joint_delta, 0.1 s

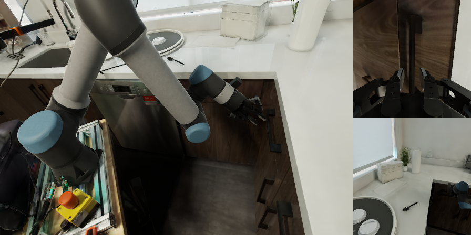R joints -265 -45 113 -204 -106 -75, 124 -682 -76, -22 -71 -67, -20 -64 75, 27. Camera -351 -446 420, 73 10 -67, -1 -99 -16

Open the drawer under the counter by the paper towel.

R499548477438491488499
